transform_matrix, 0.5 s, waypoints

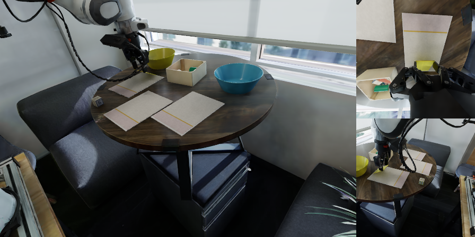R 662 161 59, 10 4 -99, -12 99 3, 59. Camera 232 -584 382, 51 62 -60, 71 -69 -11
matrix: -0.988 -0.120 0.095 0.662 -0.117 0.992 0.037 0.161 -0.099 0.026 -0.995 0.059; gripper: 0.059

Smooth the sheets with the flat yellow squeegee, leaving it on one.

matrix: -0.992 -0.082 0.096 0.644 -0.081 0.997 0.006 0.158 -0.096 -0.002 -0.995 0.058; gripper: 0.019
